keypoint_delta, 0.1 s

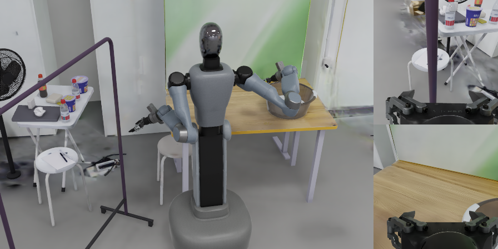R 534 1446 2920, -44 60 67, 84 1 54, 103. L -366 1640 2636, -78 57 27, 33 0 94, 103. Camera 1732, 0 52 85, 100 0 0

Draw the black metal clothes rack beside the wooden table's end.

L492505499484500484509501477
